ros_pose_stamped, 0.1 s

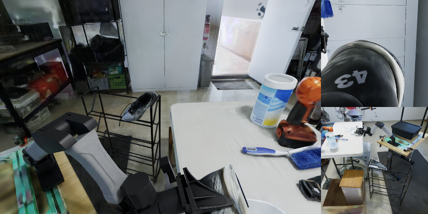R 284 -571 83, 80 -55 26, -22 15 97, 38. Camera 70 -602 448, 57 63 -53, 73 -68 -2
pose: {position: {x: 0.2837, y: -0.5706, z: 0.0829}, orientation: {x: 0.538, y: 0.282, z: 0.370, w: 0.703}}
gripper: {position: 0.0376}

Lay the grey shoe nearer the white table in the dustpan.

pose: {position: {x: 0.2845, y: -0.5703, z: 0.0837}, orientation: {x: 0.538, y: 0.280, z: 0.375, w: 0.701}}
gripper: {position: 0.0369}
